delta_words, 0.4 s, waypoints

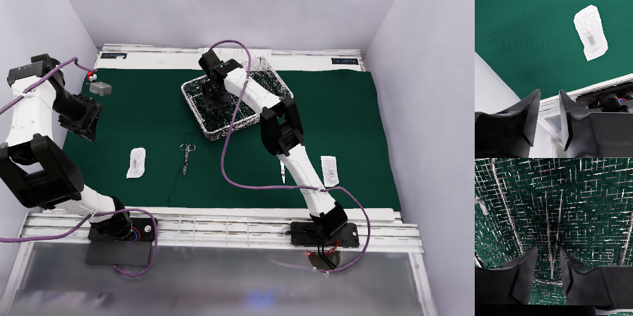R -86 842 619, -27 93 26, 93 18 32, 32. L -442 707 436, 8 98 17, 91 0 -42, 28. Camera 869, 0 89 45, 100 0 0

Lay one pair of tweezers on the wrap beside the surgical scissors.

R right 4 down 6 near 1 cw 1 tipright 1 close 32 L right 0 tipaway 0 open 1
